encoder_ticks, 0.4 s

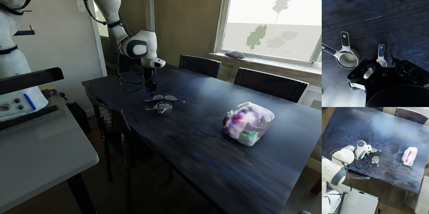R joints -20 39 6 -116 -9 155 6, 566 -138 67, -1 0 -100, 23 97 0, 50. Camera 51 -855 482, 55 66 -50, 77 -64 -1
1819,2496,2116,723,1943,3815,2117,50

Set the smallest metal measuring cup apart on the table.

1825,2530,2109,729,1934,3846,2122,50
